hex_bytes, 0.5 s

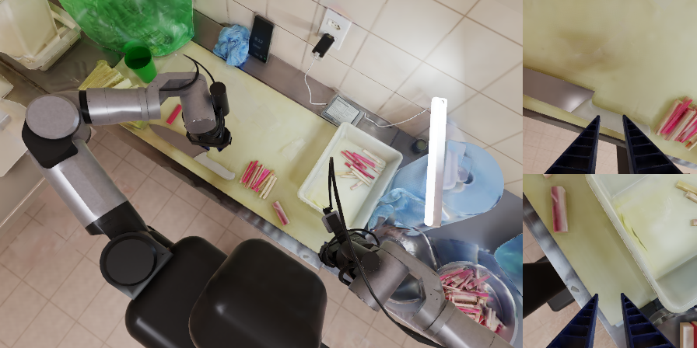R 196 870 31, -15 94 30, 90 0 44, 31. L -145 882 307, 0 100 1, 99 0 -12, 31. Camera 962, 0 97 25, 100 0 0

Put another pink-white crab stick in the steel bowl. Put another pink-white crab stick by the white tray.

A19683929800800800B1EA2E51D8297EC7F59D7B1B
